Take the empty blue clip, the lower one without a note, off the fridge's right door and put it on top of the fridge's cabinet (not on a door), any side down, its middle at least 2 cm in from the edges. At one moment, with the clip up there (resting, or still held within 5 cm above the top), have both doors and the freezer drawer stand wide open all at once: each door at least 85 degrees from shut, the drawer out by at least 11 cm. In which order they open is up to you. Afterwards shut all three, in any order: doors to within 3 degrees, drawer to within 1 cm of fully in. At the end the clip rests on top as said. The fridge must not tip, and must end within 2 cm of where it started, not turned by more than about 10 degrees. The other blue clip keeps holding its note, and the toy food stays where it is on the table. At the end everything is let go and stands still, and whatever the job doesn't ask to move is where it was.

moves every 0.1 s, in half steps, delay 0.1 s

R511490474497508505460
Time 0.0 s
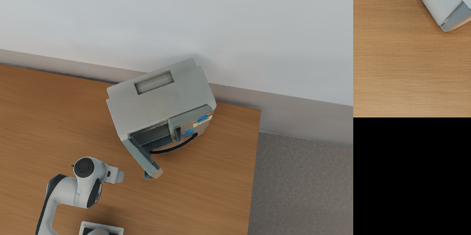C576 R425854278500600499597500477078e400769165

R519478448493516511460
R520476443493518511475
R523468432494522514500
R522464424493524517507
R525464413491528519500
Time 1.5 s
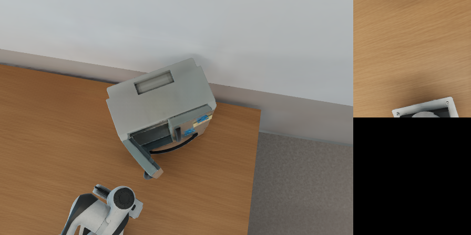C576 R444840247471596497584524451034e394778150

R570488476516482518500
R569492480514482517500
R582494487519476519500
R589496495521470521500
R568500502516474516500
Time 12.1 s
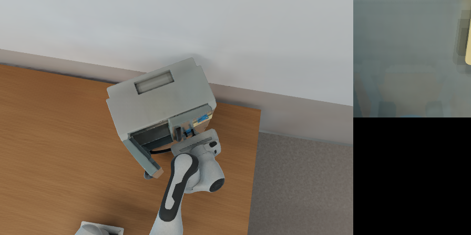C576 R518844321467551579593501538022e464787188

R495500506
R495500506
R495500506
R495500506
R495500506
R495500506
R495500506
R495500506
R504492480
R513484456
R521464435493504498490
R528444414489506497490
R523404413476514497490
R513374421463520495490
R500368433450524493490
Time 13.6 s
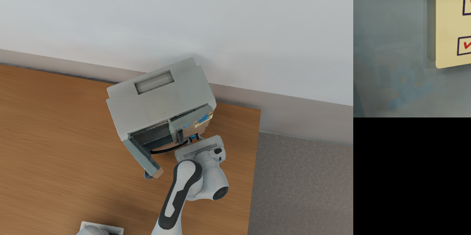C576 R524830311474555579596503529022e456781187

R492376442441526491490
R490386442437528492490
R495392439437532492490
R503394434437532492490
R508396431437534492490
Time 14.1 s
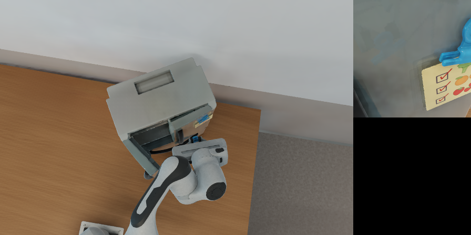C576 R523807306487575565599506513022e441770194

R503394436437534494490
R500390441440534496490
R473396473444532496490
R446404502451530498490
R434436523465522501490
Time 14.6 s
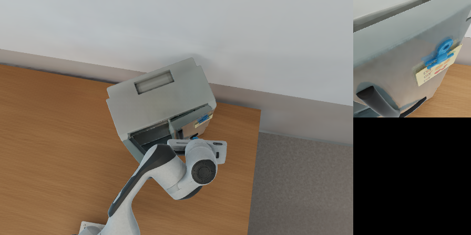C576 R517783305502593537600502491022e433767204

R432466532475516501490
R441488531482512503490
R466504511485508505490
R468508512487508504490
R466506517487506504490
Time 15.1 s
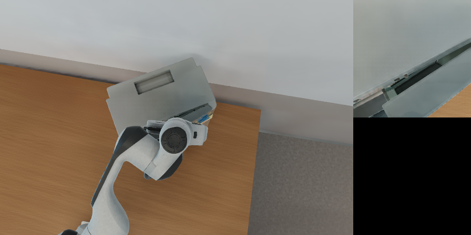C576 R504778314504595531599500485022e432767209

R456504526487506504490
R466506519487504504490
R463506522489506504490
R462504525489506504490
R458504532487506504490
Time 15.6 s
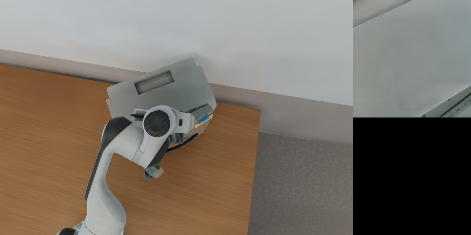C576 R492776324505596528599500483022e434768213

R469504522487506504490
R470506524489506504490
R476508522489506504490
R479510519489506504490
R485522513489504504490
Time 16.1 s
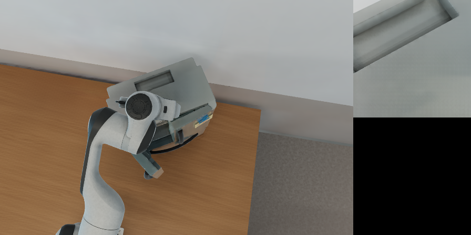C576 R482775332505597525598500482022e435770217

R494530506490504503490
R504534499490506503490
R514532491490506501490
R517534486489504499490
R519538486491504499490
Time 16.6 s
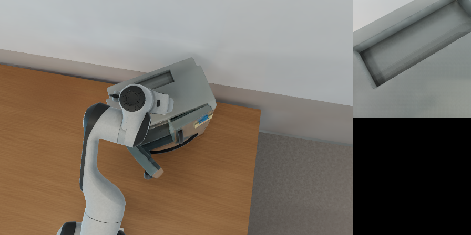C576 R478778336503597524598502482022e437771220

R520540483491504499490
R520540483493504498490
R522540483493504498490
R519538481493504498490
R517532480493504498490
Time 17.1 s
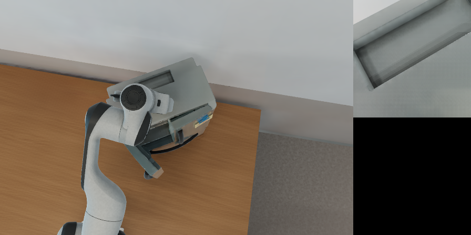C576 R478781337503597523598502482022e437771219

R517524480493504498490
R516520478495504497490
R516518478495504497490
R516518478495504497490
R516518478493504498490
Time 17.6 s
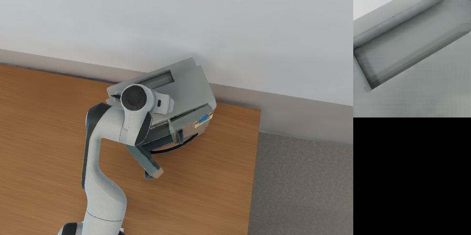C576 R478782336503597523598502482022e437771219

R515514481495504497490
R510510486495504497490
R506504492
R503504495
R501504497
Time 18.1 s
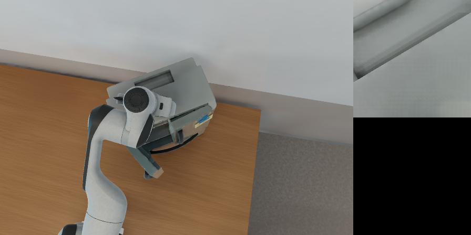C576 R480784334504598522598501480022e437771217

R501504497
R502504499
R502504499
hold
R502504499498500501522
R502504499498500501522
R500502500498500501517
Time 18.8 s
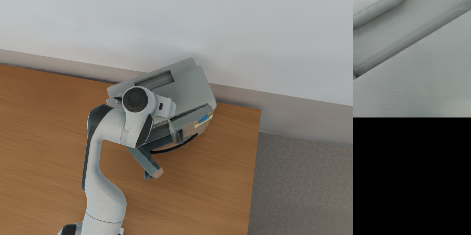C576 R480785334505598520598499479044e437771217

hold
R499492503
R499492503
R501464497503494501500
R504434492503490501500
R514442477505474503500
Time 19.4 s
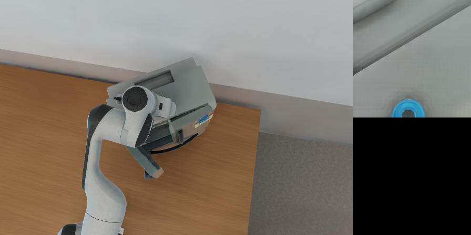C576 R480782333505598519598499479044e437771217

R524464463506458505500
R533490452506448505500
R533504446506442506500
R527512445507440508500
R521516445505440509500
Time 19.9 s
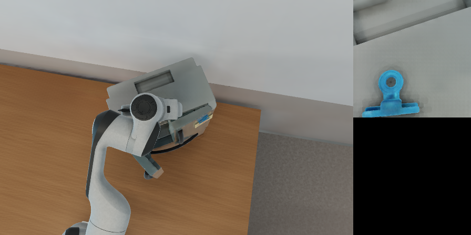C576 R487778323499598522600499510044e440771213

R517518447504440507500
R515518447506438506500
R513516448507438508500
R515516447507438508500
R515514447509440508500
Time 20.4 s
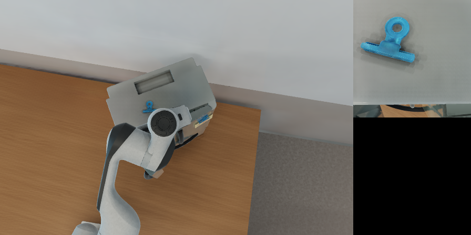C576 R492780314491598520592500540044e444772206

R517514447509440508500
R513530440508446506500
R506546433508450504500
R500544448505464503500
R486554450504476501500
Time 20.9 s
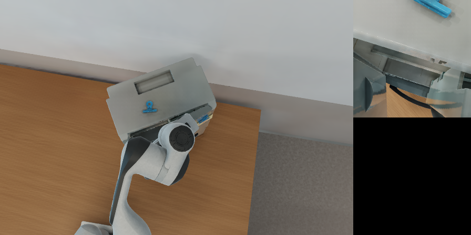C576 R496786302481597518575502566044e448774196

R474560451504484499500
R470558459505488496500
R458542452503486495500
R443524446501482491500
R451512457504484492500
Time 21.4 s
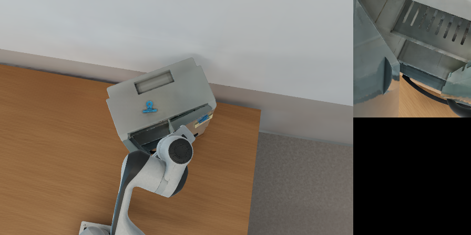C576 R490793293482597514571503571044e447774184

R443504451501482491500
R438504444501480489500
R447504452500482492500
R434504451497480490500
R424506452495476489500
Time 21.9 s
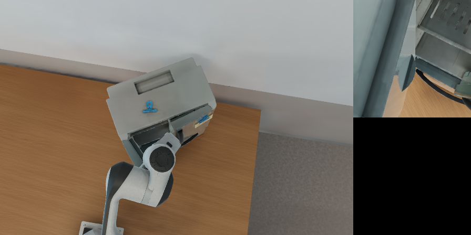C576 R482793286486598511566501575044e445775176

R433506460495478491500
R435508466495478489500
R438508469495478489500
R482510468508482491500
R525512467522488495500
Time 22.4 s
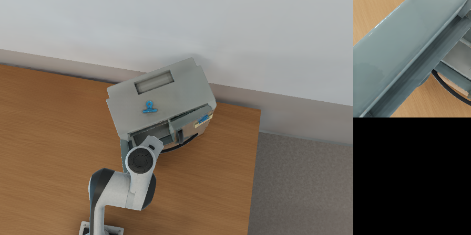C576 R471793282492599506557500582044e444776170

R566512465535492499500
R585512465545494503500
R580512469545494505500
R577518478546496507500
R574520489546500507500
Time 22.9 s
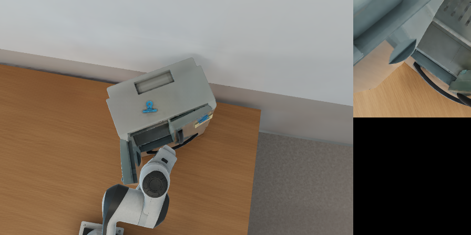C576 R487794276491596525558484580044e447783160

R564520497542500506500
R557532514536508514500
R549542531532514521500
R534536534525512519500
R524538549523518526500
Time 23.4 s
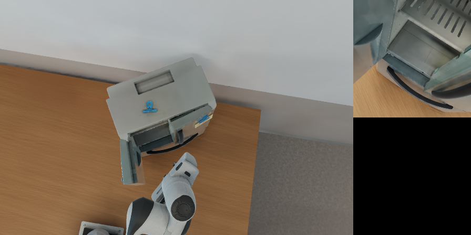C576 R502802278485588545566475571044e453791155

R517538562521522533500
R510528553518518530500
R515534556518520532500
R522534558520524536500
R519524547518522530500
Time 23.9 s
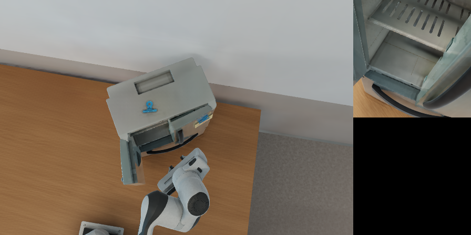C576 R506811288477582553579483559044e459794158

R524530549516522533500
R527530554520526536500
R523520547518522530500
R521520552517520528500
R516514558517518526500
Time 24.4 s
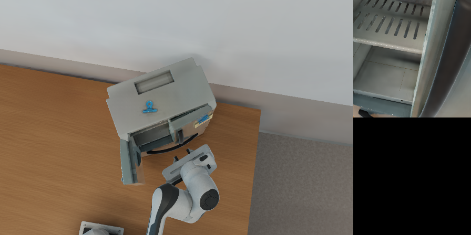C576 R510819295472575560587494549044e463797162

R512504546515514521500
R505500549511510515500
R500494546510508512500
R497492545509506510500
R499490536509506508500
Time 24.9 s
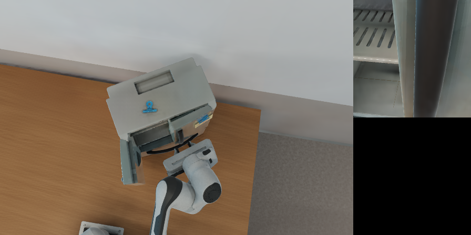C576 R510823304469570564590500544044e468799167

R501488531508506506500
R501486525509504503500
R503486522508504504500
R503486522508504504500
R503488522507504502500
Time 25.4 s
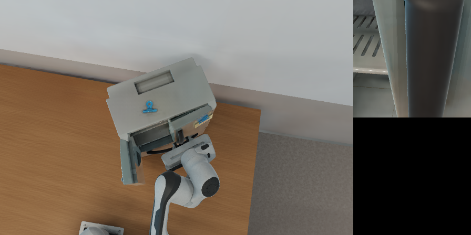C576 R508823308468570564590501544044e469799170

R501488525507504502500
R502486520507504502500
R505486515507504502500
R509484508507506502500
R510484505507506502500
